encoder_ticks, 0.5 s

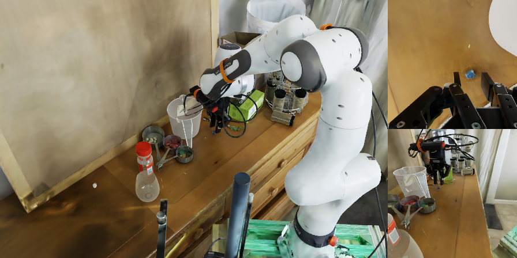R joints 19 11 14 -133 8 141 83, 418 301 37, -9 10 -99, 82 57 -2, 34. Camera -651 330 1091, 71 3 -71, 5 -100 0
2264,2179,2208,540,2138,3657,2987,34

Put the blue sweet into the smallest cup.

2273,2205,2206,531,2121,3707,2999,33
